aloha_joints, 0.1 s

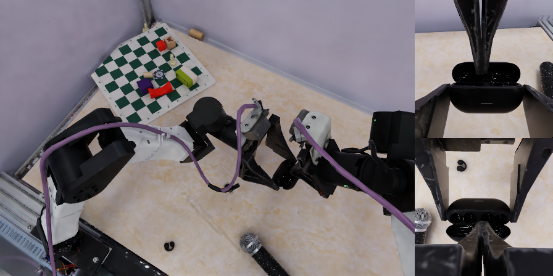R joints 19 106 107 -67 -39 -56, 367 -88 232, 7 71 -70, 99 -10 -1, 0. L joints -28 123 72 69 68 -18, 365 -70 205, -12 -99 11, -99 12 2, 69. Camera 142 -5 753, 35 19 -92, 49 -87 1
[-0.488, 2.141, 1.256, 1.213, 1.187, -0.314, 0.79, 0.337, 1.848, 1.874, -1.169, -0.689, -0.976, 0.00]

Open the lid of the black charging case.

[-0.485, 2.138, 1.255, 1.215, 1.183, -0.312, 0.32, 0.337, 1.843, 1.861, -1.169, -0.696, -0.986, 0.00]
